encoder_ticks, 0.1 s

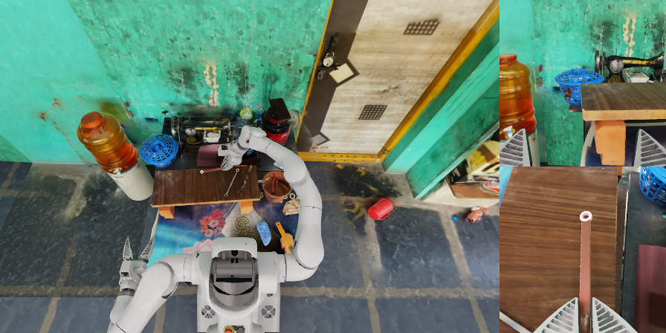R joints 46 -10 -115 -56 53 -19 57, 593 86 214, -1 42 -91, 98 16 6, 11. L joints 139 31 -18 -106 -44 -53 -9, 203 467 197, 98 3 -21, 3 -100 0, 108. Camera -163 -19 1507, 51 -3 -86, -1 -100 3
2572,1934,738,1410,2651,1830,2695,11,3632,2397,1839,838,1547,1445,1944,108

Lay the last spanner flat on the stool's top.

2532,1968,769,1455,2704,1760,2656,0,3632,2397,1839,838,1547,1445,1944,110
